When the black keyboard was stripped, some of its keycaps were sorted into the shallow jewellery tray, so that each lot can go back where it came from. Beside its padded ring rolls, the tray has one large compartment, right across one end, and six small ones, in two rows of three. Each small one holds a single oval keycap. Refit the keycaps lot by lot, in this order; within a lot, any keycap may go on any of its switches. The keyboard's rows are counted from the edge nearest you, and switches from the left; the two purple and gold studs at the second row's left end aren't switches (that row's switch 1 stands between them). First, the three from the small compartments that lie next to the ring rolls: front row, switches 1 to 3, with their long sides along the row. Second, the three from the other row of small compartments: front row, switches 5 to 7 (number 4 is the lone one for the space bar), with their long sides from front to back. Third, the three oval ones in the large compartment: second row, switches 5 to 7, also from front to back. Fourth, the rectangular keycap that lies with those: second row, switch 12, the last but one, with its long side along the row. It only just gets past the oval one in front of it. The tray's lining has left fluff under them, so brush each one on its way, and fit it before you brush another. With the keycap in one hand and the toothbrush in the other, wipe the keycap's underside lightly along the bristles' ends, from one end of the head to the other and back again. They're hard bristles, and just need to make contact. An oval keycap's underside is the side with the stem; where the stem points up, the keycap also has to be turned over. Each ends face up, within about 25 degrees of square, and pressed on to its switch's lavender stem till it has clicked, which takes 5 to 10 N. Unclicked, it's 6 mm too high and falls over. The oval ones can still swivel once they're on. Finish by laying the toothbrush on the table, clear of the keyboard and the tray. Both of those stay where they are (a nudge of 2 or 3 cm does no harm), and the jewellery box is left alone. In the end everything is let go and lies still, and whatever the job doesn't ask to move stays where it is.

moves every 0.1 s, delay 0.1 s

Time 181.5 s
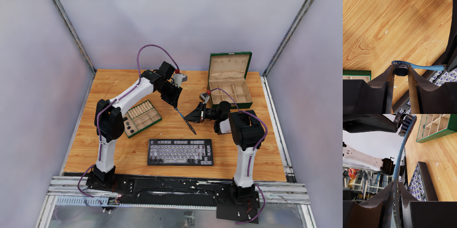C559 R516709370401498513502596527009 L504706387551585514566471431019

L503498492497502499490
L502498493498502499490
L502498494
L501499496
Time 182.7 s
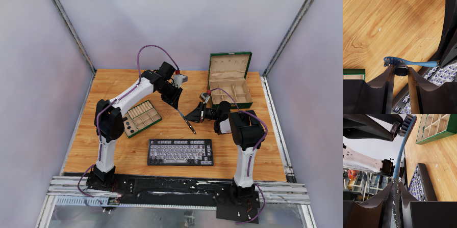C559 R516709370401498514502596527009 L505705385553584510565468431019

L500500503
L500500503
L501499502499496500490
L501499501496492499490
L502484498495487496490
L502469496495483493490
R513493502500503500492 L508475485499490495490
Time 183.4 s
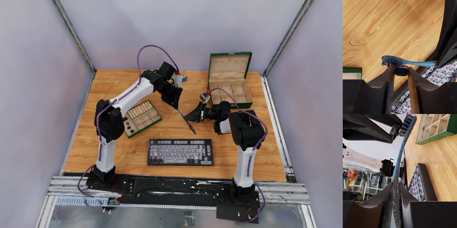C559 R516709371401498514502596528009 L505705383552585509568465436019

R526488504499506500491 L512484476504499498490
R536489504496508500492 L514497473507506501490
R545501504494510499491 L515508474509509504490
R546517499490510499491 L515513480511510504490
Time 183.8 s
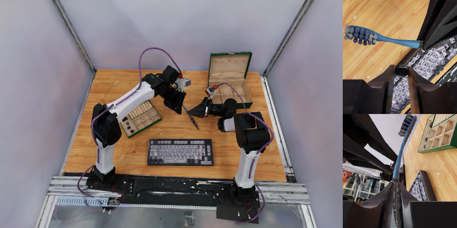C559 R522700374402495521503593538009 L510701371553585506566463435019

R542528495488508500491 L512512485513510504490
R527529491488504500491 L513509485515512503490
R512524490490500500491 L515506485516513502490
R502523489490498500491 L515505486516512501490
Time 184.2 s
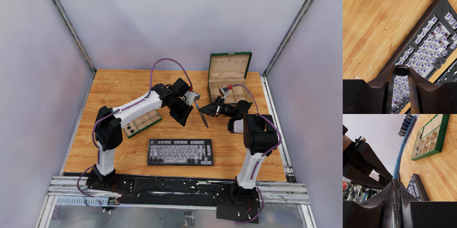C559 R535700377406495533508593537009 L515708359547588501558470424019

R498523488489496501491 L516506485516512502490
R498523488489497501492 L515508485516512502490
R498523488489497501491 L515508487515512502490
R498522490489497501492 L515509485515512502490
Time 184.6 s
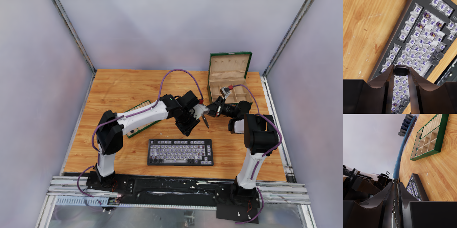C559 R535701376406495533508593537009 L519711347543590500545479413019

R498517494491498500492 L516510484515513502490
R499512497494498500492 L516511486514512502490
R499506499496499500492 L516514484513512503490
R499503500 L517517483513512504490
